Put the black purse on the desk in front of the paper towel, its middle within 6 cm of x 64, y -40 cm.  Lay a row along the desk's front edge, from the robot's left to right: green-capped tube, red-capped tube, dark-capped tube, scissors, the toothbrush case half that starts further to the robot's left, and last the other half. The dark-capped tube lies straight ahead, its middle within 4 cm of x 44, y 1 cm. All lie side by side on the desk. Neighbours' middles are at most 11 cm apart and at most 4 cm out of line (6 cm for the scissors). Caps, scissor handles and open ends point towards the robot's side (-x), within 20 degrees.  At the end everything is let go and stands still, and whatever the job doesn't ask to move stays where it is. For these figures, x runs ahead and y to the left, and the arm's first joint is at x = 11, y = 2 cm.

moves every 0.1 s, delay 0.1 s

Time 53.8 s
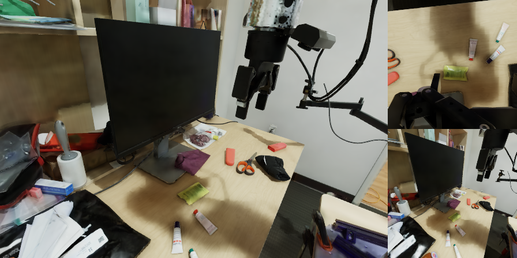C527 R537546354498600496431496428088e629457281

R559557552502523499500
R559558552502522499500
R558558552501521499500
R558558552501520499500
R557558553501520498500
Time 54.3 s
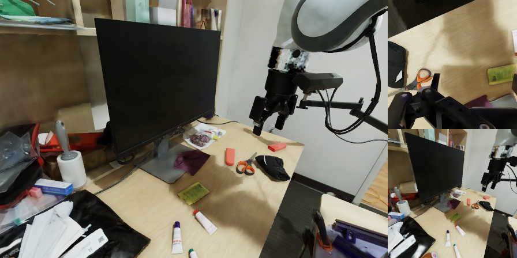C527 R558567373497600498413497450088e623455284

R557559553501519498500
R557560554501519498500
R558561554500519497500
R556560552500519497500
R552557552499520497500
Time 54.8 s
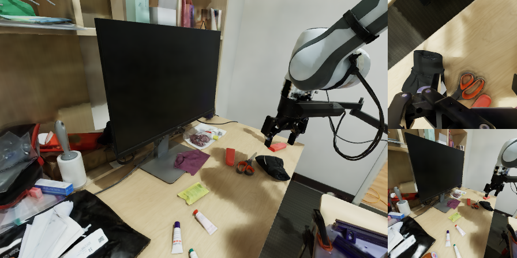C527 R579588391497600500403497474088e612453301

R541550545499518498500
R532544538499515498500
R519529527500509498500
R510516518500505498500
R505506512
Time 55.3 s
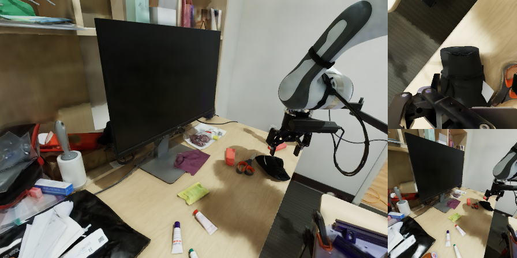C527 R591604403499600499400499494088e601456321

R502499508
R501497506
R501497505
R501498503
R502499502
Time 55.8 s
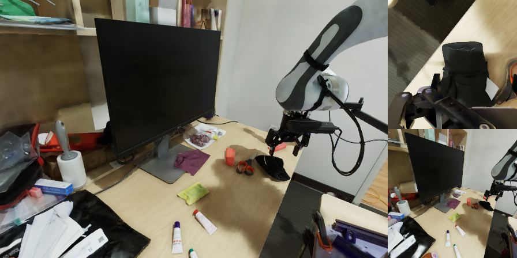C527 R592605405500600500400500495088e599457324

hold
hold
hold
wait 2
R502520497500495500500
R505541496500491500500
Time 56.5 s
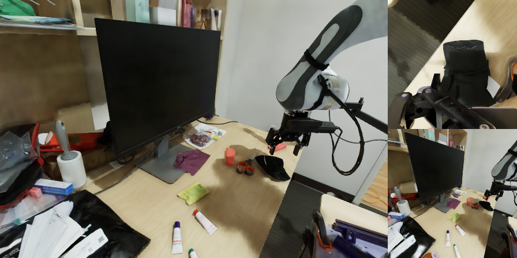C527 R592605405500600500400500496088e599458325

R506560495500489500500
R507574494500489499500
R506567495499492498500
R504556498499495498500
R501534503500497499500
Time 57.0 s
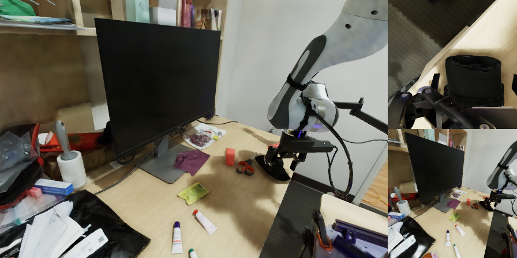C527 R594624403499600499401499487088e593464337

R498517506
R498506506
R497501505
R497499503
R497500501
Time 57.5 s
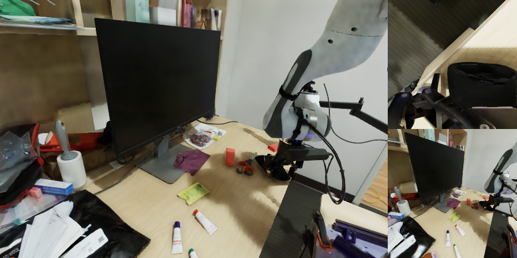C527 R595630404500600499401500485088e591469344

R498500500
R499501500
R500501499500499500460
R501501499500500500460
R501501499500500500460
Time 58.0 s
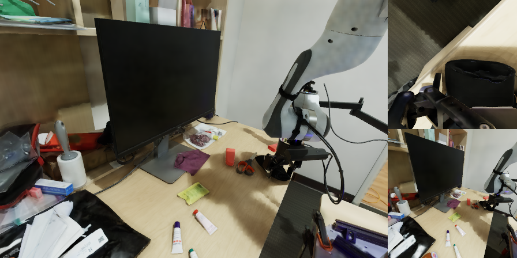C527 R594630404499600499401499484080e591469345

R501501499500500500460
R501501498500500500460
R501501498500500500460
R501501498500500500460
hold
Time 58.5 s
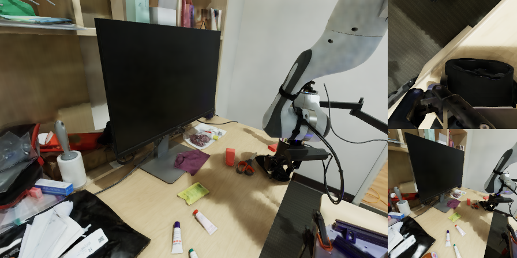C527 R594630404499600500401499484071e591469345

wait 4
R495489503
R490478507
R478465524500494499490
R465454539499488500490
R456450558499480500490
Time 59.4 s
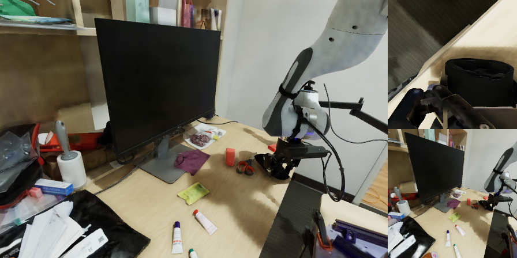C527 R592627407500600500402500480071e590469343

R454452569499474500490
R462462578499467499490
R469472584499462499490
R477490585499458498490
R483505586498456497490
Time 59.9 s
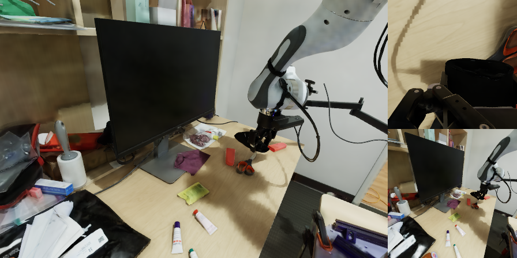C527 R577612430498600501416499446071e589469343

R491525574498461497490
R495538564498467497490
R497544545498478497490
R498544531498487498490
R497535521498494498490
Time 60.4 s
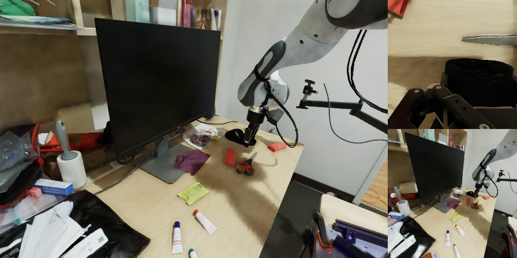C527 R574622451498600500445499417071e588483358

R496525516500496498490
R495512514
R495502512
R496500510
R497501509
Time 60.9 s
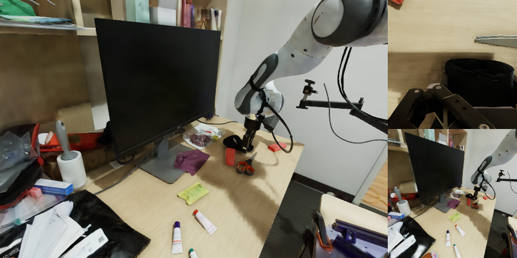C527 R574630453499600499448498415071e587490363

R497501508
R497501508
R498501507500499499517
R499501505500500499517
R500501502499501499517
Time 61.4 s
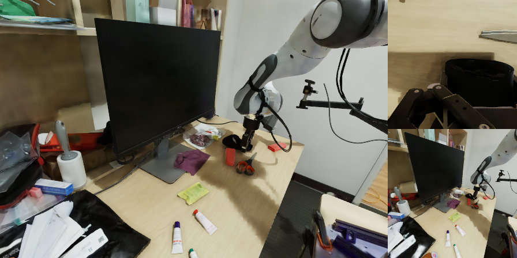C527 R573630455499600500449499414074e587491364

R500501500499501499511
R500498499
R500497498
R500496497
R500496497
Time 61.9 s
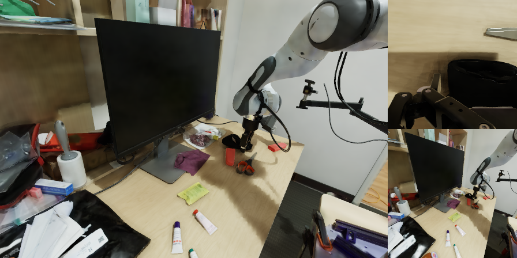C527 R573631456500600500449500414088e587493365

R500497497
R500497497
R500497497
R500497498
R500497498
R500497498
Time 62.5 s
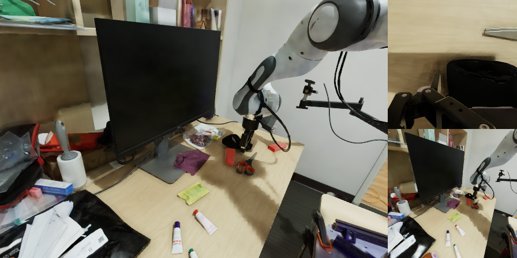C527 R573631456500600499449499414088e587493364

R501498498
R501499498
R501500497
R501501497
R501501497
R501500498
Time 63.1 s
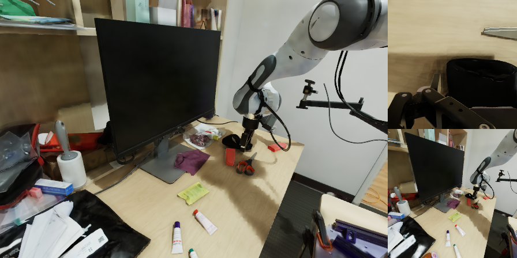C527 R573630456500600499449499414088e587492364

hold
hold
hold
hold
hold
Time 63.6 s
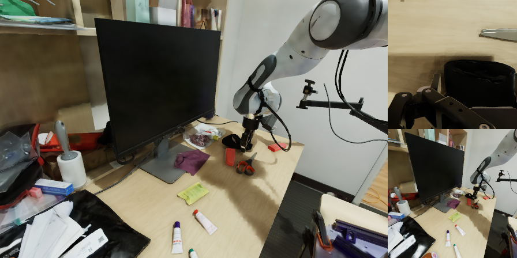C527 R573630455500600499449499414088e587491364

hold
R500487501
R500473501
R498450499500504500500
R496431495500508500500
R490429486499522501500
R484435479499534501500
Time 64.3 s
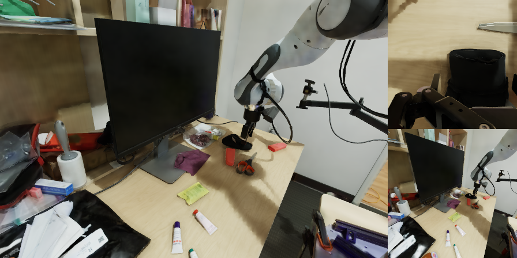C527 R573618457500600500444501417088e587486359

R478459470498543501500
R473480466498548501500
R469500462498550501475
R467511462499550501475
R464518462500550501478
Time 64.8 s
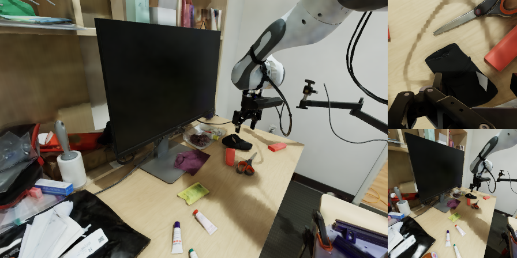C527 R564604447501600499409501458080e583475348

R463520463501550502488
R467520467501543502500
R471519472501537502500
R482511484501524502500
R491505494502514502500
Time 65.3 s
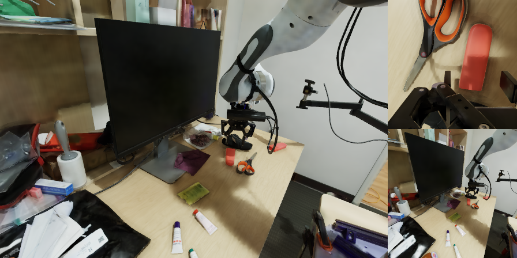C527 R552612433501600498401501511063e576474343

R497501502502507502500
R499499505501504502500
R498498504501502502500
R496498504
R496499503
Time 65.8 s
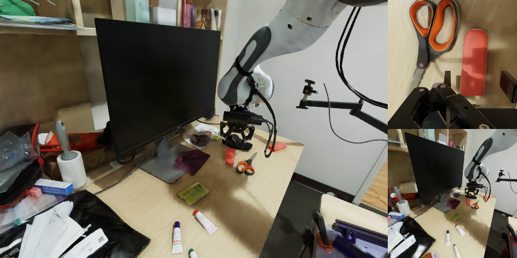C527 R552613432501600499402501520063e575474343

R496500502
R497501501
R498501501
R498501501
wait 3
R499515501
R498528502
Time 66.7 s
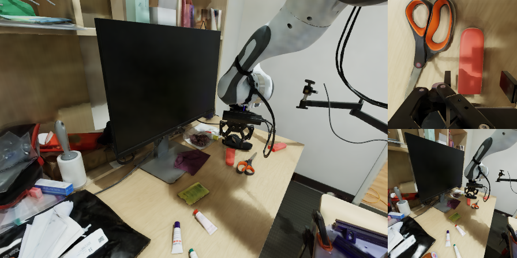C527 R551612432499600500402499520063e575475343

R499541502
R501549502
R503545504
R503537506
R501523508
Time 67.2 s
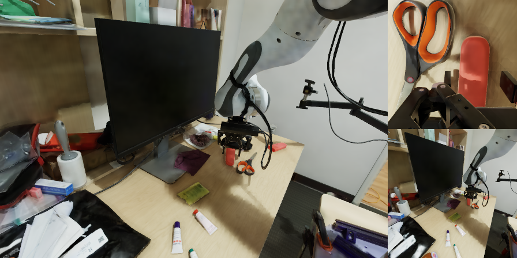C527 R550624430500600500402500520063e572479346

R500513509
R499507508
R499504507
R500505506
R500505506
